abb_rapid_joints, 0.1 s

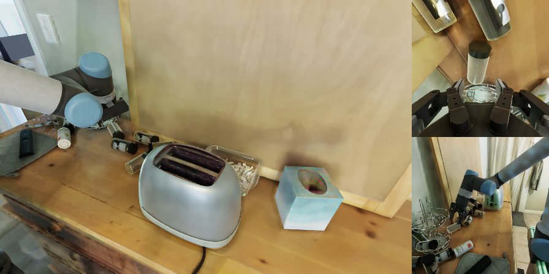R joints -200 -88 124 -136 -63 92, 526 71 83, 29 37 -88, -92 36 -15, 55. Camera 35 -561 526, 75 34 -57, 44 -90 5
MoveAbsJ [-199.8,-87.5,123.8,-136.0,-63.2,92.0], vmax, fine, tool0;
g_MoveTo 55.0;

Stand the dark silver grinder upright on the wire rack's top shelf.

MoveAbsJ [-202.0,-86.0,127.2,-143.2,-61.3,98.0], vmax, fine, tool0;
